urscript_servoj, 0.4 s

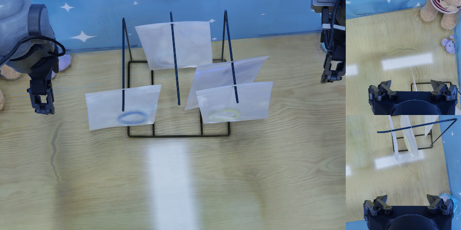R joints 85 56 -145 82 61 -13 -66, 503 -396 357, 0 1 -100, 98 -21 0, 88. L joints -68 -68 110 -85 127 -25 -65, 518 131 339, 0 -1 -100, 99 -15 0, 88. Camera 100 -44 1328, 32 -5 -95, -14 -99 0
servoj([1.4898, 0.9727, -2.5281, 1.4235, 1.0705, -0.2302, -1.1551]) # right
rq_move(3) # right
servoj([-1.1919, -1.1792, 1.9211, -1.4838, 2.2125, -0.4356, -1.1275]) # left
rq_move(4) # left

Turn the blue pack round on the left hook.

halt
